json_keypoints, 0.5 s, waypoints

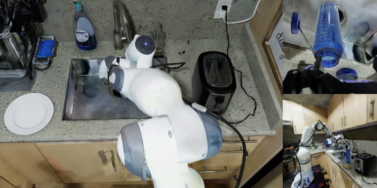R 700 119 174, 45 20 -87, -40 92 1, 84. Camera -66 94 1096, 56 -3 -83, -5 -100 0
{"arm": {"points": [646.5, 94.7, 278.0, 720.9, 71.3, 172.9, 679.5, 167.1, 174.2]}}

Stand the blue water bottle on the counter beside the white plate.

{"arm": {"points": [673.6, 103.5, 275.4, 754.5, 84.6, 174.3, 709.3, 178.7, 174.4]}}
